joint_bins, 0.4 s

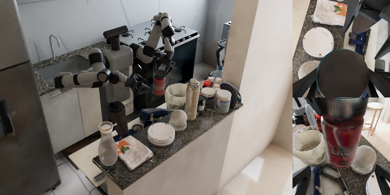R joints 44 103 96 -135 113 32 -29, 386 -83 407, 40 85 -34, 91 -42 1, 89. L joints 8 150 73 -112 119 36 -53, 417 -14 469, 11 -62 -77, -98 -18 1, 64. Camera 1431 -1022 1284, -62 55 -56, 67 75 0

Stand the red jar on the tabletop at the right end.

128 128 128 128 128 128 128 255 133 127 134 130 127 132 130 65
